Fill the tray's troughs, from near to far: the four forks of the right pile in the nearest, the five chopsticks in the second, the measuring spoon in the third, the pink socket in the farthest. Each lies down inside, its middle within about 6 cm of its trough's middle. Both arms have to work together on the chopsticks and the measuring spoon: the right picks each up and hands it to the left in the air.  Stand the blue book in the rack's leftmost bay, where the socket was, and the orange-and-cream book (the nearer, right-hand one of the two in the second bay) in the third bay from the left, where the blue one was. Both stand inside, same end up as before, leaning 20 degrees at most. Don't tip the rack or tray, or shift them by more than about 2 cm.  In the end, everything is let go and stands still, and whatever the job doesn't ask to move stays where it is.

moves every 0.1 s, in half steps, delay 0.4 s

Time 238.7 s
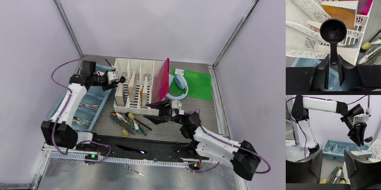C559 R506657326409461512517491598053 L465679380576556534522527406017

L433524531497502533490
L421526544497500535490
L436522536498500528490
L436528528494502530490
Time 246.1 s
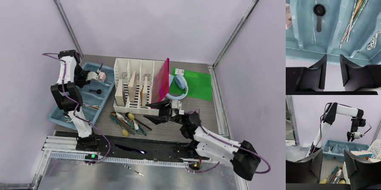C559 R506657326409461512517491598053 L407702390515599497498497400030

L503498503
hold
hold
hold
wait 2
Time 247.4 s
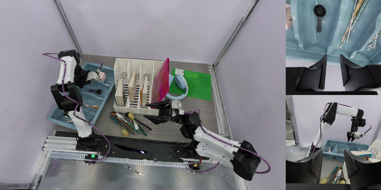C559 R506657326409461512517491598053 L407702390516599497498498400030

done
